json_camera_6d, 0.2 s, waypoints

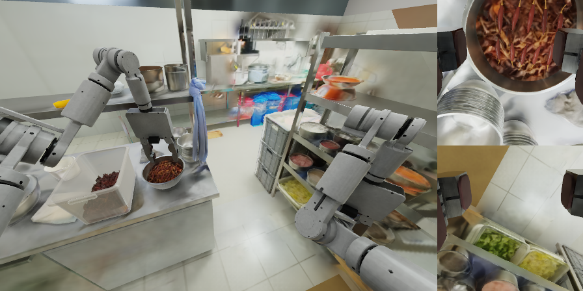R 457 330 606, 2 81 58, -75 -38 55, 101. L -277 68 763, 1 73 69, -100 1 -1, 102. Base. Camera 683, -1 -82 -58
{"right": {"position": [0.457, 0.330, 0.606], "rotation": [-0.667, 0.444, -0.598, -0.745, -0.377, 0.550], "gripper": 0.101}, "left": {"position": [-0.277, 0.068, 0.763], "rotation": [0.015, 0.685, -0.728, -1.000, 0.015, -0.006], "gripper": 0.102}, "base": [0.000, 0.000, 0.000]}

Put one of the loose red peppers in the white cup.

{"right": {"position": [0.457, 0.330, 0.606], "rotation": [-0.668, 0.444, -0.597, -0.744, -0.378, 0.551], "gripper": 0.101}, "left": {"position": [-0.283, 0.083, 0.781], "rotation": [-0.041, 0.659, -0.751, -0.999, -0.018, 0.039], "gripper": 0.102}, "base": [0.000, 0.000, 0.001]}
